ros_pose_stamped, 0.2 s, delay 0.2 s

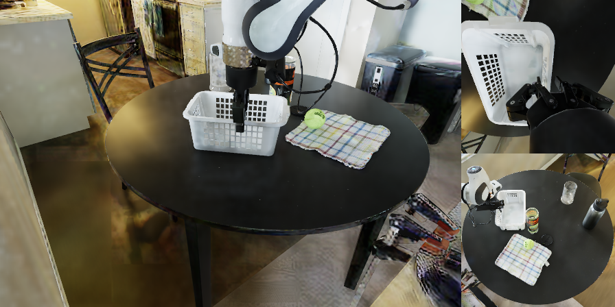R 591 211 105, 5 -6 -100, -69 72 -8, 44. Camera 78 645 461, 65 -51 -56, -61 -79 0
pose: {position: {x: 0.5909, y: 0.2111, z: 0.1046}, orientation: {x: -0.374, y: 0.926, z: -0.039, w: 0.012}}
gripper: {position: 0.0441}

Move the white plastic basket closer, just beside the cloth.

pose: {position: {x: 0.5932, y: 0.2106, z: 0.0890}, orientation: {x: -0.363, y: 0.931, z: -0.041, w: 0.012}}
gripper: {position: 0.0443}
